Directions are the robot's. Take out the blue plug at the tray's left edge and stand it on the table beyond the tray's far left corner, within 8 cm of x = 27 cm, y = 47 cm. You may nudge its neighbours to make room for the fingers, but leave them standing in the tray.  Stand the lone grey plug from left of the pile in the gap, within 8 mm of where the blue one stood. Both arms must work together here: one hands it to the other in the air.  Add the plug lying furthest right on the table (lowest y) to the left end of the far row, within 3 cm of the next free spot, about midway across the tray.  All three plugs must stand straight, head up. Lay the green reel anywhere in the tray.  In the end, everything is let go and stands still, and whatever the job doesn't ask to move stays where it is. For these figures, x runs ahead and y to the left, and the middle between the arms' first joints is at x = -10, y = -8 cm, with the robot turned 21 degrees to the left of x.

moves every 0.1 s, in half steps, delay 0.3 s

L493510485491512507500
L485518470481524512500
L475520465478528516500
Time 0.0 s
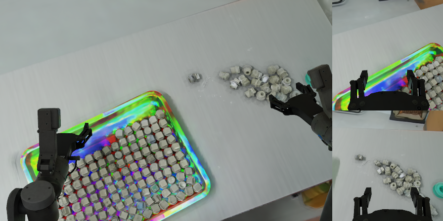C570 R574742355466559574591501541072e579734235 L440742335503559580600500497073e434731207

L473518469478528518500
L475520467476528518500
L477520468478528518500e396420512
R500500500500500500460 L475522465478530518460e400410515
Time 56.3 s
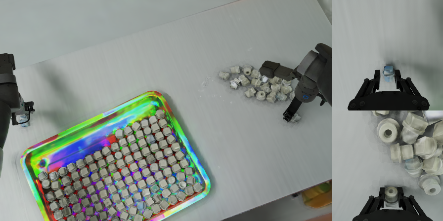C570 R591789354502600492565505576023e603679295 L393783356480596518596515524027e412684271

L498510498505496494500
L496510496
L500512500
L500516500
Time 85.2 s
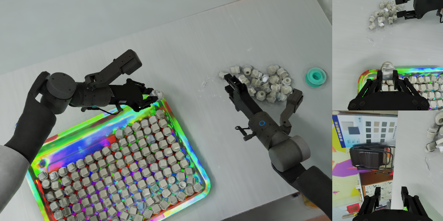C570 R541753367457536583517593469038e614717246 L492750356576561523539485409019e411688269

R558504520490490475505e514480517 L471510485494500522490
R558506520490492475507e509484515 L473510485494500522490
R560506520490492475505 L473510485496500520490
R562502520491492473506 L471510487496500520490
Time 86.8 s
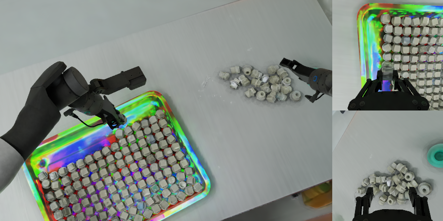C570 R587761379483581555581544461066e621699265 L469760344531595509545494411019e408676271

R555508517488492475500 L479520488494500520490
R555512517490492475500 L481524488494500520490
R553518517490492475500 L483526490492500519490
R529512511493496485500 L493516493495500512490
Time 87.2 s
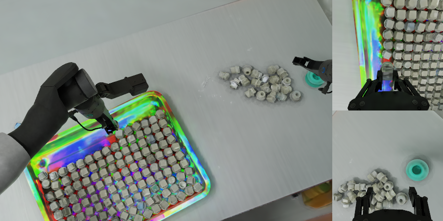C570 R600763382497588547591522465066e618697273 L463764341516599505546497411019e411675274

R519516508495496491500 L494514495497500508490
R524524506495496489500 L492518497497500510490
R526524504495498489500 L492520495497500510490e517492514
R512514503499498494500 L498512496e509488509
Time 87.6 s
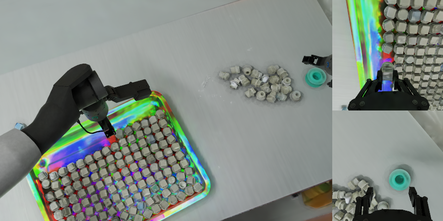C570 R609766385508590542595507469066e614695279 L460768339505600501546498411019e415674277

R506512503 L496508502
R504516502 L498508502
R504518500 L500510498
R502516500 L500512496
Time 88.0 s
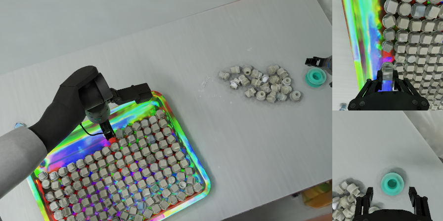C570 R613770386512591540596500471066e612695281 L459771338500600499547499412019e417674278

R502514502 L500512496
R504514502 L500512496
R504512502 L500510498e504492504
R502508502 L502508498e506490505
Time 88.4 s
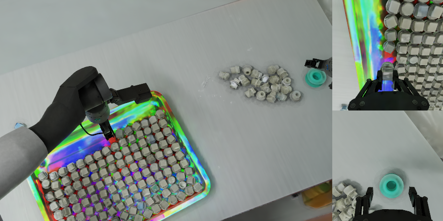C570 R614774386512591540596500471066e611695281 L459773339500600500547500411019e417674278

R500504502
hold
hold
hold
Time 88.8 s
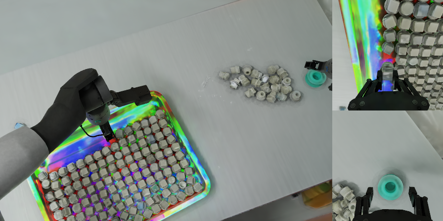C570 R614776386512591540596500471066e610696282 L459774338500600499547499412019e418674279

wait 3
R500506500 L500506502
R500510498 L498512502
R500514498 L498516500
R500512496 L498514498
R500514496 L498514498
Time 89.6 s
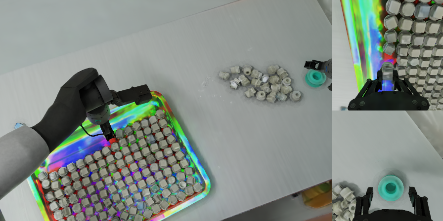C570 R614776386512591541596500471066e610696282 L459775339500600500546500411019e418674279

R500514498 L498516498
R500516498 L498518496
R500512498 L500514496e506496505
R500512498 L500514498e506494505
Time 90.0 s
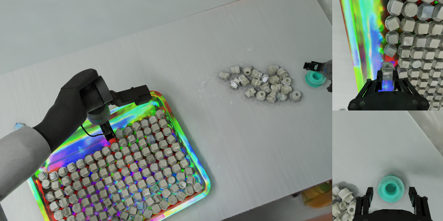C570 R614778386512591541596501471066e610696282 L458777339501600500547499412019e419675279

R500514498 L496510502
R500516498 L498512500
R500512496 L500512498
R500512498 L501514494
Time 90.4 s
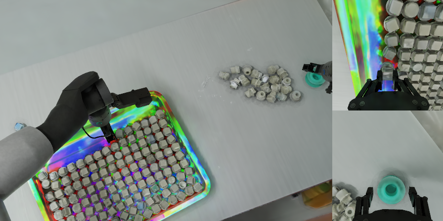C570 R614781386512591541596500471066e608697283 L459780339500600499546499411019e420675280

R500514498 L500516496
R500516498 L500518496
R502510498 L500514496
R500506498 L498510496
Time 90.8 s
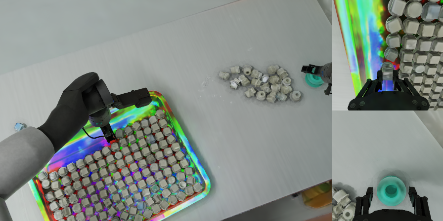C570 R614783386512591541596500471066e608697283 L458781339500600500546500411019e421676280

R500504500 L500510496
R500506500 L500510496
R500506498 L500510496e506494505
R500504500 L500508498e504492504
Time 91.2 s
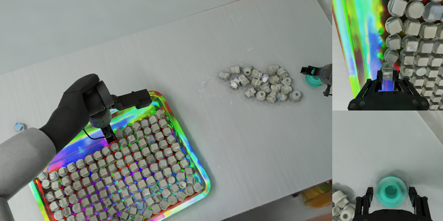C570 R614785386512591541596500470066e607698284 L458783339500600500547499412019e422677280

L496502502
R500502498498500500460 L498500500500500500514
R502500500500500500460 L498500500500500500507
R500500500500500500460
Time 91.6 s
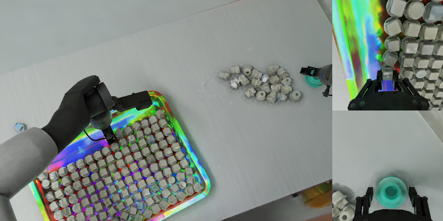C570 R614786386512591540596500470066e606698284 L459785339501600499547499411019e422676281

R500500498500500500460
R500502498500500500460
hold
hold
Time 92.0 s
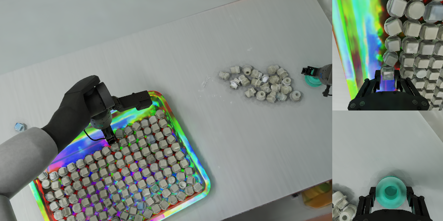C570 R614786386512591540596500471056e606698284 L459785339501600499546499411026e422676281

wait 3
R502492500 L500494500
R500486500 L500486500
R500482500 L500482498
R496482500 L500482498
R496464500 L502474500
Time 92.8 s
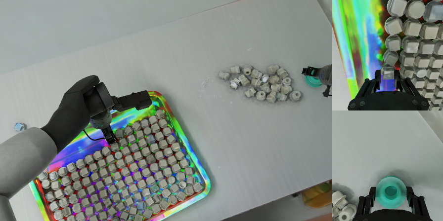C570 R614785386512591540595500470056e607698284 L458784339501600499546499411026e422676281

R492446499 L504466500
R484438498500498502490 L508462501500500496500
R476442496 L512464501
R467448491501498514490 L514466503501500486500
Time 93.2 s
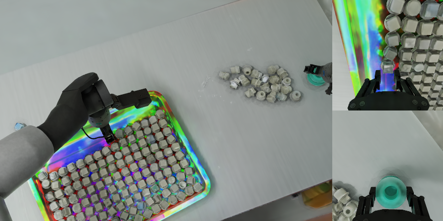C570 R614780385513591540595500470056e609697282 L458780339500600499546499411026e421673280

R461452488502496526490 L518468504502500478500
R461460484502496526490 L514470503502498476506
R453464483502498526490 L520470502500498476506
R448474481499496528490 L522472502500498476510e481492488
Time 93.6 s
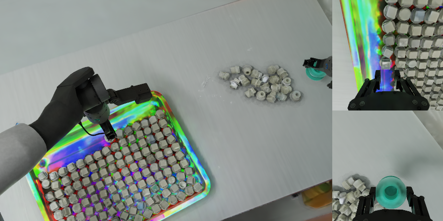C570 R609769384505592540595507471056e614695279 L461773339507600500546497411026e418670279

R448478479499496528490e522488482 L522472504502498476507
R446484479499498528490e522488482 L520476506502498478510
R448488477500498524490 L524478504500498476507
R446490477502496526490 L528480503500500476510
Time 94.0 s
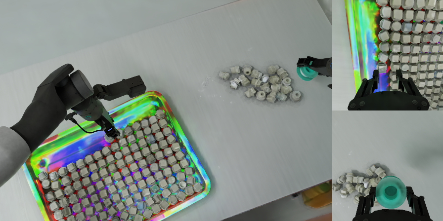C570 R599762380485590540592527472056e618694275 L465767340524597501545490411034e412669276

R444490477501496528490 L526482502500498476506
R446490479500498526490 L530484503500498476509
R444488479500498526490 L528486503500498478507
R444486479501496528490 L530488503500498476510
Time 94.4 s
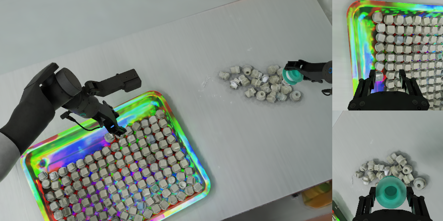C570 R587760376467585540585545474056e621693271 L470762341540592503543484411046e409669273

R446488477501496528490 L530488505500498476507
R446490475499498528490 L528490503500498476509
R444490477499498528490 L530488503500500476506
R444488477500498526490 L530490503500500476510
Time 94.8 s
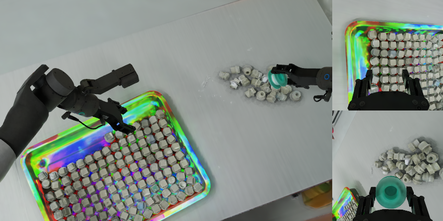C570 R576757372449577539574562475056e623695268 L476758342555583504541477412057e408672272

R444488477500498526490 L532490505500498476507
R442488476499496528490 L534492503498498476506
R444490477499496528490 L532490503498498478500
R442490476499496528490 L532490503500500478500
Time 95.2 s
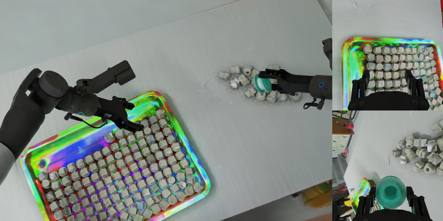C570 R565755367435565539561576476056e623697265 L482755343568573505537472411068e408676271

R442488474499496528490 L534488503500500476500e510536497
R440488474501496530490 L534490503500498476500e512538497
R440488474501498530490 L534490503500498474500
R442492474499496528490 L534490503500500476500
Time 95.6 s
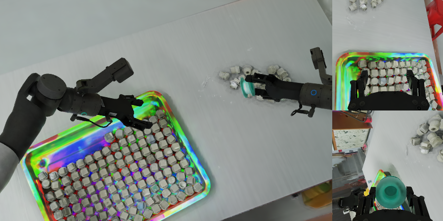C570 R554752363422550537545586477056e622700262 L488752344579561506532467411072e409680271

R444488477499496528490 L532492505500500476500
R444488477500498526490 L534490505500498476500
R444492475500498526490e471538487 L532492503500498476500
R442490474499496528490e467540489 L532490501500500476500
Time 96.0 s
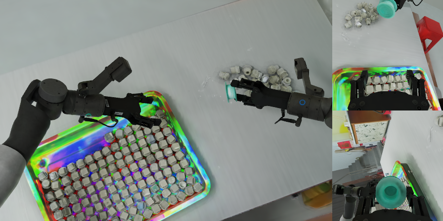C570 R542749358412532536525594478056e620705260 L494749346589546507526463411072e412687271

R444488477499496530490 L532490503498500476500
R452490479500498526490 L530490505498498478500
R458492482500498522490 L526494504500498482500
R465494485500498516490 L520494502499500486500
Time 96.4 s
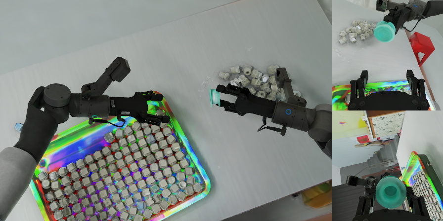C570 R531747353407514534506597478056e614712258 L500746347595530508520460411072e417692271

R479496490499498508490 L514498499499500492500
R483498490499498506490 L512498501501500494500
R481496492 L512496501
R479498490 L514496501498500496500
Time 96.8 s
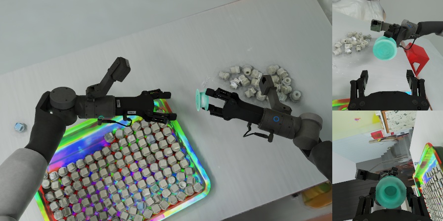C570 R523745350406501534493597478056e609717258 L505745347598519508516458411072e421696272

R483496492500498504490 L510496501498498496500
R483496492 L510498499
R485498491 L510498499498500496500
R485498493500500502490 L508498501
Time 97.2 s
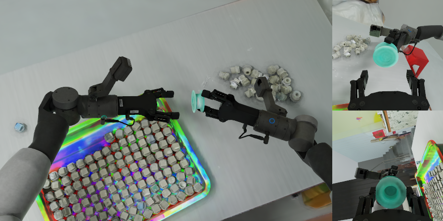C570 R520744349406498533490597478056e608718257 L507744348598517508515458411072e423697273

R485496493 L508498501500500496500
R490496495 L506498501
R494498495 L504500498
R496498498
